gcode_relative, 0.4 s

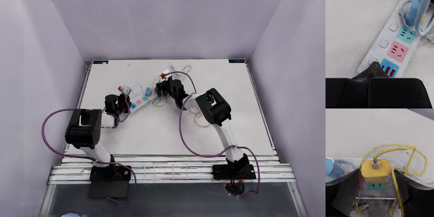R 519 60 53, 76 61 -20, 63 -78 -1, 61. L 397 239 49, 84 -34 -43, -37 -93 0, 0. Camera -182 25 946, 51 2 -86, -1 -100 -2

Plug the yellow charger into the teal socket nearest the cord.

T1 G91 G1 X-61.0 Y-44.6 Z40.2 A-5.0 B6.5 C-0.2 S62.3
